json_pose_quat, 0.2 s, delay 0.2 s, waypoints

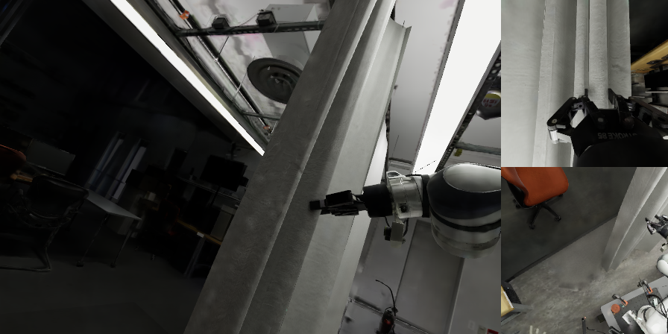R 509 -142 559, 89 11 -44, -12 99 -1, 49. Camera 247 456 462, 64 -74 20, -74 -54 39
{"arm": {"position": [0.509, -0.142, 0.559], "rotation": [0.529, -0.055, 0.846, 0.030], "gripper": 0.049}}

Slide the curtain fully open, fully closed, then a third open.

{"arm": {"position": [0.486, 0.008, 0.561], "rotation": [0.538, -0.058, 0.840, 0.039], "gripper": 0.010}}
